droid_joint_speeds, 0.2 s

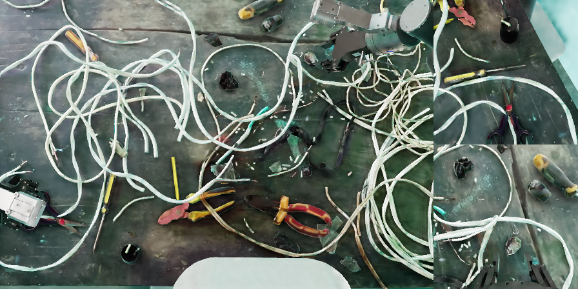R joints 57 39 -64 -60 16 24 61, 543 -181 54, 16 47 -87, 95 -32 0, 37. L joints -24 93 57 -96 -8 -26 -64, 241 402 56, -13 -33 -94, -92 38 -1, 53. Camera 111 50 1085, 23 -1 -97, -2 -100 0

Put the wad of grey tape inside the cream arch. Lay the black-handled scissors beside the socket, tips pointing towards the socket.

[0.00, 0.01, 0.01, -0.02, 0.01, 0.01, -0.01, 0.48, 0.00, 0.00, 0.00, -0.01, 0.00, -0.01, 0.00, 0.27]
